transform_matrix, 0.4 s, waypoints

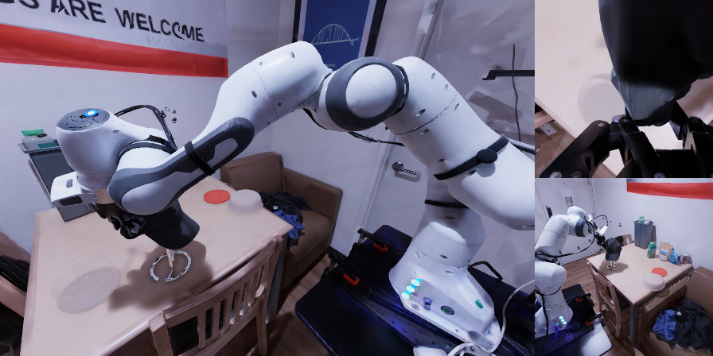R 577 581 245, 40 -2 -92, -74 -61 -30, 41. Camera 7 574 620, 68 -60 -42, -64 -77 6
matrix: 0.549 -0.735 0.398 0.577 -0.795 -0.606 -0.023 0.581 0.258 -0.304 -0.917 0.245; gripper: 0.041

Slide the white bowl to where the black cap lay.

matrix: 0.552 -0.730 0.403 0.575 -0.797 -0.604 -0.001 0.583 0.244 -0.321 -0.915 0.241; gripper: 0.080
